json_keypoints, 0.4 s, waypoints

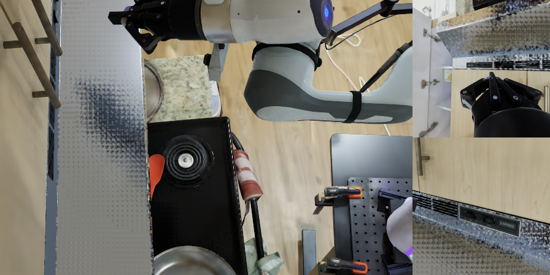R 709 -137 974, 91 -19 -36, 20 98 0, 0. Camera 544 424 1781, 1 -40 -92, -100 -3 0
{"arm": {"points": [599.4, -114.2, 1016.9, 707.1, -146.4, 973.7, 711.1, -126.6, 973.6]}}

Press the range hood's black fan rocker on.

{"arm": {"points": [642.5, -122.5, 990.8, 752.2, -154.6, 953.0, 756.1, -135.0, 952.9]}}
